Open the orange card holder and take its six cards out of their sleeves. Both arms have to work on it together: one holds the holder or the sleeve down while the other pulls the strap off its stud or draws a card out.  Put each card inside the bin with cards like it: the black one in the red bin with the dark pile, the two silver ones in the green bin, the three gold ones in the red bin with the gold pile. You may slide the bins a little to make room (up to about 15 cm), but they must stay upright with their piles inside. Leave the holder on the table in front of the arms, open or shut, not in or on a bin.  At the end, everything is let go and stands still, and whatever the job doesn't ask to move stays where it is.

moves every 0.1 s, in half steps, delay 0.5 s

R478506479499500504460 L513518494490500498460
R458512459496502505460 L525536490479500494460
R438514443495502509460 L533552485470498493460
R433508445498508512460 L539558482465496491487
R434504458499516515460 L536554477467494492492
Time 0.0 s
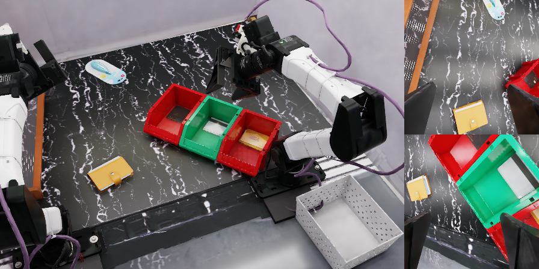C548 R514697468440570540580552529085 L406671447483550585587467537085

R432502464501518515474 L532552476467492492500
R432502466500520517500 L532546476469490493500
R428500469500522517500 L532544476469490493500
R426504468498522516500 L534546478467490492500
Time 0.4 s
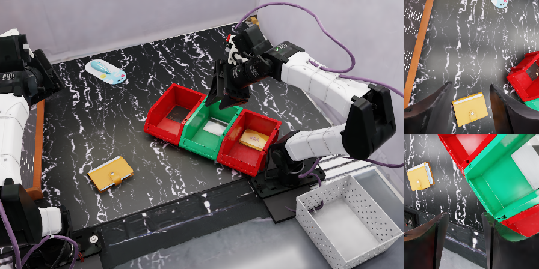C548 R506700457438572532578553532027 L411677445486560579587469539035

R425506468498522516500 L534544478467492492500
R423506467498522516500 L533540480469492493500
R423502467499522519500 L533538480470492493500
R421502466499520519500 L536538479470492493500
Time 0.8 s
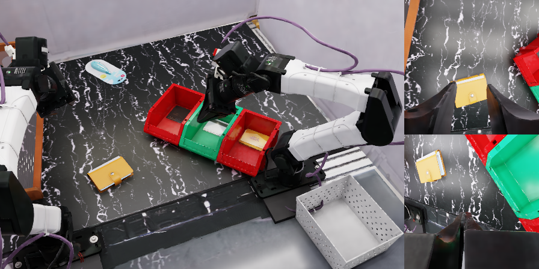C548 R497703447435570531576557531000 L417687442489574566585473545035

R422498464499520521500 L536540479469492493500
R420498462497518520500 L536540479469492493500
R439488480499518521500 L541550477463492490500
R456478498499516519500 L551556472459494489500
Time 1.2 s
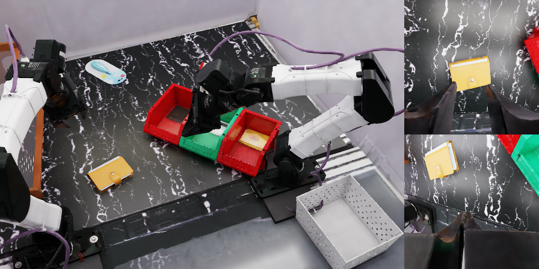C548 R488706439435569530576559528000 L422695439491584553584478550035

R469464514502514518500 L543542476467494490500
R477466517503512516500 L547546473466494489500
R482470515504510512500 L549550471462494488500
R482472513504508512500 L542542473466496489500
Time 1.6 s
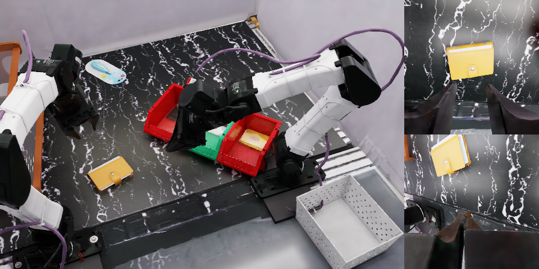C548 R478712429434569531575561525000 L428704437493593536582485555035

R485474512503506510500 L536552473466496489500
R487478506502504507500 L528548476472496490500
R492484504 L523548479476496491500
R497494503 L519546477477498493500
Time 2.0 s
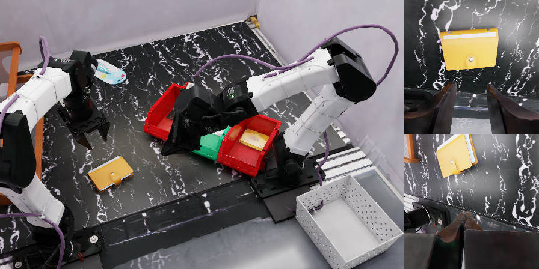C548 R476710429432566533573564521000 L434712434496598520581491559035

R502504501 L514540484483498494500
R503506499 L512532490487498495500
R503506499 L510528491489498496500
R503506499 L508526490489498496500
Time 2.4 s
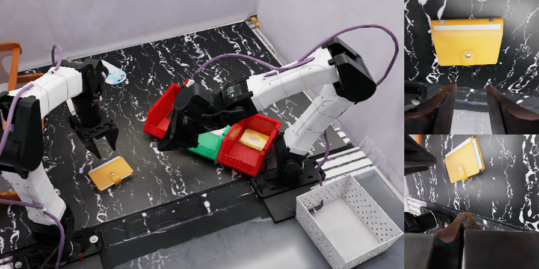C548 R474707430430563535571567520000 L438720432500600506580497561035

R502506501 L504524489489498496500
R503506499 L504524489489498496500
R503506499 L502524488489500496500
R503506499 L502522488488500498500
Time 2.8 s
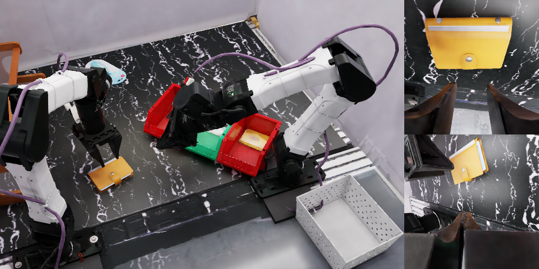C548 R474707430430562536571568520000 L439726431501600500579499561035

R503506499 L500516487490500498500
R503504499 L500510489492500499500
R503504499 L500504489494500498500
R503504499 L499504487494500498500
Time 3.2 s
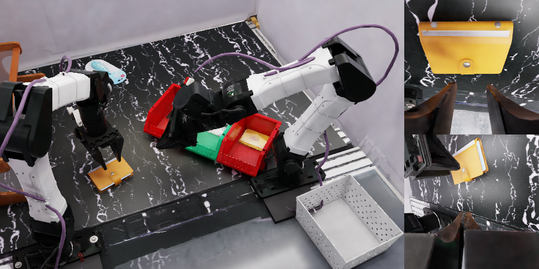C548 R474707430430562536571568520000 L440728432502600497579500561035

R503504499 L499504487494500498500
R503504499 L499504487494500500500
R503504499 L498500489
R503504499 L499500491
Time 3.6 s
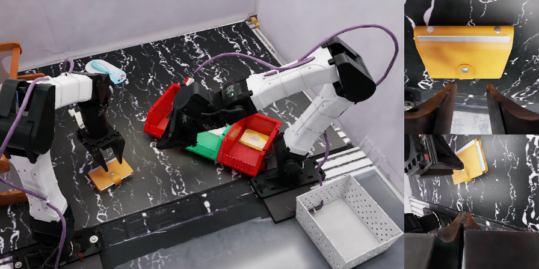C548 R474707430430562536571568520000 L440730432503600496579500561035

R503504499 L499500491
R503504499 L499500491
R503504499 L497500490
L498500493
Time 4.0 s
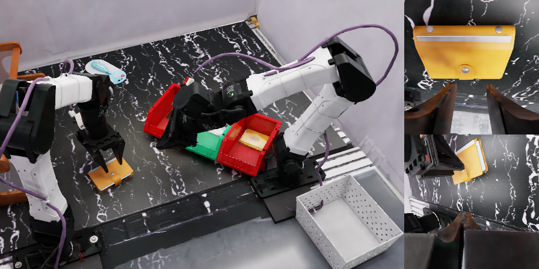C548 R474707430431562536571567520000 L441731431503600495579500561035

L498500495
hold
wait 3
L501506498
L500512496
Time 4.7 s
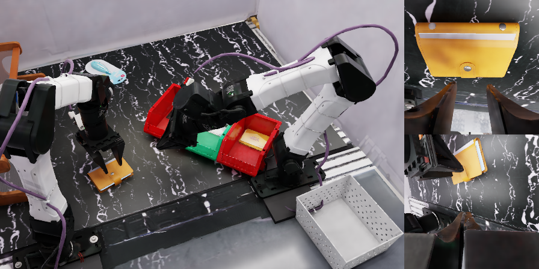C548 R474707430431563536571567520000 L440731430503600494579501561035

L500516496
L501518498
L502518505
L504520508507502498500
L506512513508502496500
L505514515508502496500
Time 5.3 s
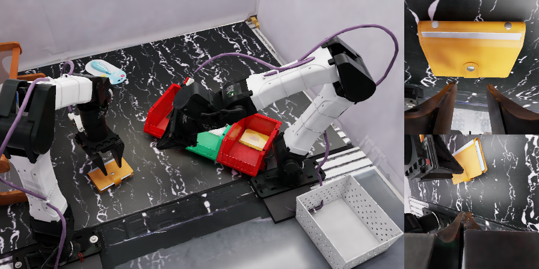C548 R474707430431563536571567520000 L440732428503600491579503561035

L507514515508502496500
L506520513507502498500
L504518512507502498500
L505518515507502498500
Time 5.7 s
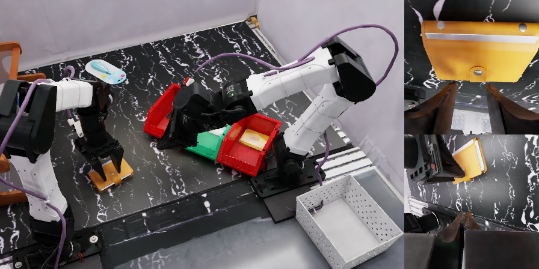C548 R474707430431563536571567520000 L439734426502599490579504561035

L505518515507502498500
L500500500500500500500
L500500500
L500498500
